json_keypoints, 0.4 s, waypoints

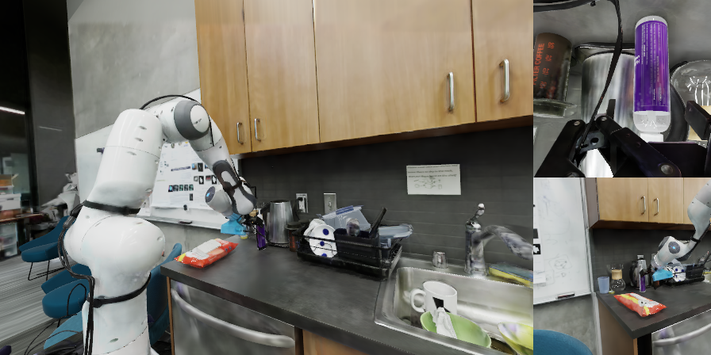R 671 146 263, 82 -3 -57, 2 100 -3, 77. Camera -175 -526 524, 82 57 -2, 57 -82 -6
{"arm": {"points": [572.8, 149.7, 331.1, 670.5, 97.6, 264.1, 672.1, 194.2, 261.1]}}

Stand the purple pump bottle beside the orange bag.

{"arm": {"points": [604.0, 153.8, 310.9, 701.7, 104.4, 242.2, 703.3, 200.4, 242.4]}}
